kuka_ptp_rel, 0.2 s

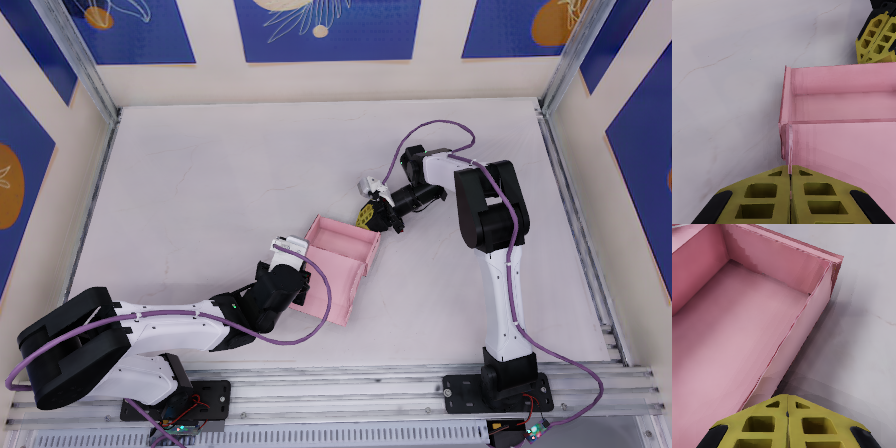R joints 14 137 94 -54 -63 -80, 369 -61 25, -26 85 -45, 95 16 -25, 0. L joints -58 77 23 18 -34 -16, 254 78 91, 83 -27 -48, -35 -93 -8, 1. Camera -178 -5 964, 51 0 -86, -2 -100 -1

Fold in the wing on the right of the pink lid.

L: PTP_REL {A1 2.44, A2 1.51, A3 8.72, A4 -14.37, A5 4.69, A6 -1.29}
L: GRIP(0.0)
